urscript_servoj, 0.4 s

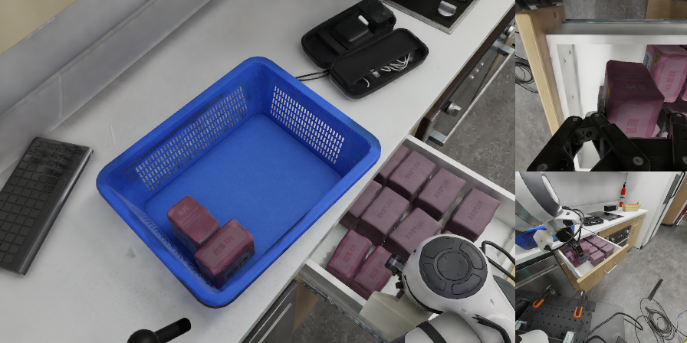R joints -13 -10 6 -166 -37 167 65, 387 -39 12, 20 -17 -96, 61 79 -2, 53. Camera 146 204 851, 49 5 -87, 3 -100 -4
servoj([-0.2318, -0.1760, 0.0994, -2.8960, -0.6459, 2.9223, 1.1389])
rq_move(88)

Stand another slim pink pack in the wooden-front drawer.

servoj([-0.4315, 0.0986, 0.1831, -2.7565, -1.4832, 3.0102, 1.8605])
rq_move(214)
